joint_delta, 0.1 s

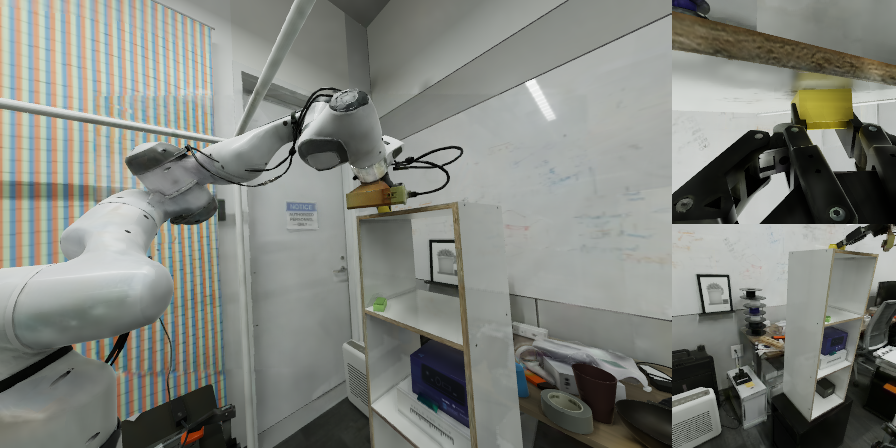R joints -104 -54 63 -123 108 92 -90, 641 -31 318, 75 46 -49, -53 85 -1, 28. Camera 152 -453 253, 58 81 4, 81 -58 -6

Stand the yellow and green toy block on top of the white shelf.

R498500503500497497500472
